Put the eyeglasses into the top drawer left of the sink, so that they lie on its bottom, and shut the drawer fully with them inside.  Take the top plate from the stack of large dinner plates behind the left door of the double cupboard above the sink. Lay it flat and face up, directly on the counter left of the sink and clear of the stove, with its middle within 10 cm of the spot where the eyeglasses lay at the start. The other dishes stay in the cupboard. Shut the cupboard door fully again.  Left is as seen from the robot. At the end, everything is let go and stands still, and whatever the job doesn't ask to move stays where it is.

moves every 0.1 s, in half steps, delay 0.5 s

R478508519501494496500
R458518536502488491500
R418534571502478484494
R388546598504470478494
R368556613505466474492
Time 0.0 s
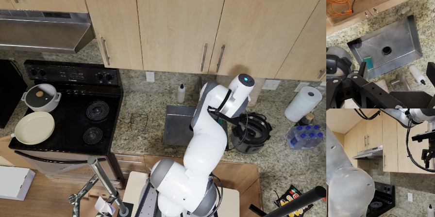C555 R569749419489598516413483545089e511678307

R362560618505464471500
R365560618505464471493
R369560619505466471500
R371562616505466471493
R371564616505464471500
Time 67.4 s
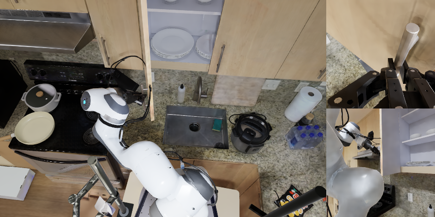C555 R473717430555562556573497431017e510682297

R496504502
R498502503
hold
hold
hold
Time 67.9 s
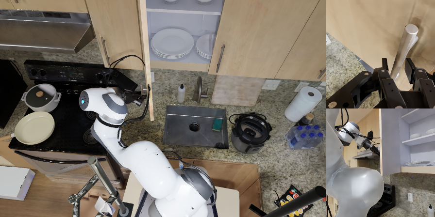C555 R472716430555562556572498431031e509682297

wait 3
R489494491
R481488483
R465476460
R455468440499500502500
R488470410490502513500
R521476387485504523500
R564482377480506535500
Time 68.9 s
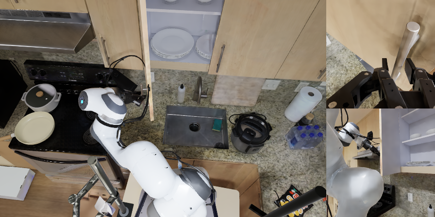C555 R471716430555562556571499430031e508682297

R592484374478504541500
R622488399480506545500
R642492422485508549500
R654496464491512551500
R657500492494514551500
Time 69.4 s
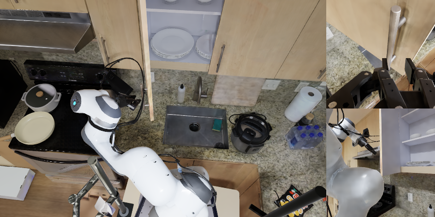C555 R466712419551568553570503429031e511684293

R644510529499512547500
R628516563505512546500
R606528599511508541500
R590536619513508535500
R575544633514506531500
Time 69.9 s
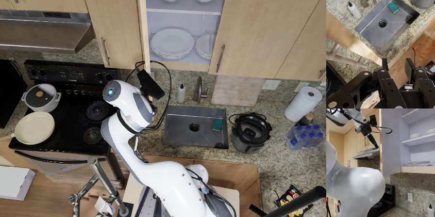C555 R488706406531585543559518421031e524693282

R566546641515506527500
R562548646515504527500
R561548647516504525500e517448576
R561546647516504525500
R558546648516504525500
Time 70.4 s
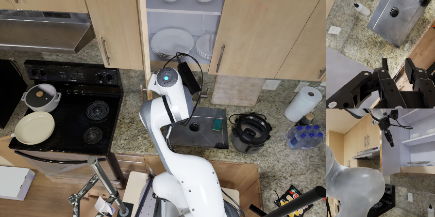C555 R511706420511588547542539418031e530695281

R548546648516502525500
R541546650516502525500
R527544652519500522500
R517540656521498519500
R492542652525496514500
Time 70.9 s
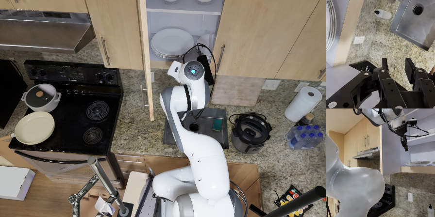C555 R525711447500581558526556421031e531686292

R474542649527496511500
R450544638529494505500
R434542629532492501500
R427540615531492496500
R424538606529492495500
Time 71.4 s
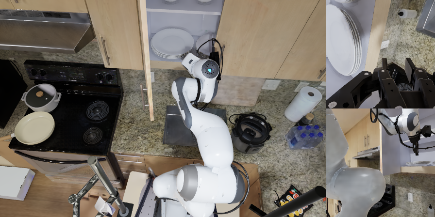C555 R534717474491571570510571430031e534679310

R438532581523492493500
R451526561518492493500
R469516534510492493500
R479512517505492494500
R484510505502492494500
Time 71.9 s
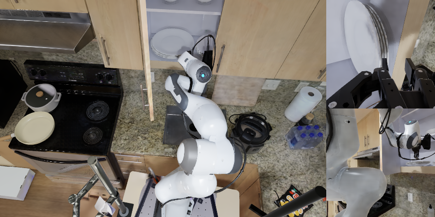C555 R527722497487554583504584446031e535675331

R483510502499492494500
R480512500499492494500
R477512500499492494500
R480512500498494496500
R487510497
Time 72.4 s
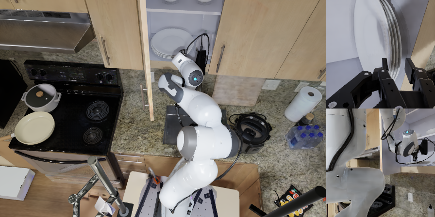C555 R522724506487545588505589455031e535675343

R494508498
R500506497
R500506497
R500506497
R500506497
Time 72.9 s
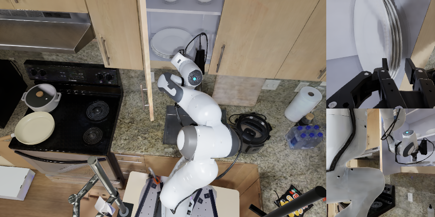C555 R520725507486546588507589455031e535675344

R500504497
hold
hold
hold
hold
R502502507
